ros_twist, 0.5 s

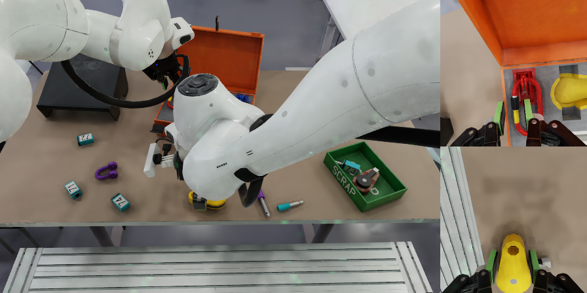R 308 33 27, 0 0 -100, 100 -7 0, 41. L 642 126 101, 30 -7 -95, -23 -97 0, 25. Camera -135 12 713, 66 -3 -75, -2 -100 2

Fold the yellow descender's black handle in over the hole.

right_twist: {linear: {x: 0.003, y: -0.001, z: 0.019}, angular: {x: 0.05, y: 0.00, z: -0.01}}
right_gripper: {position: 0.001}
left_twist: {linear: {x: -0.016, y: -0.006, z: 0.006}, angular: {x: -0.09, y: 0.00, z: -0.08}}
left_gripper: {position: 0.025}
